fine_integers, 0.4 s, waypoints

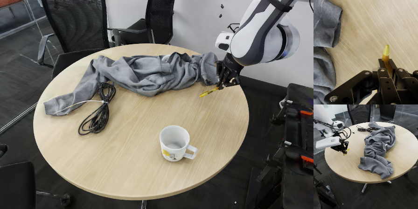R 454 -82 90, 18 -6 -98, -73 66 -18, 10. Camera 410 588 604, 31 -63 -71, -90 -44 0
45393,-8192,9006,-12212,27344,-1989,961

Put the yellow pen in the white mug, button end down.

48496,4223,18597,-17407,27824,-5798,6
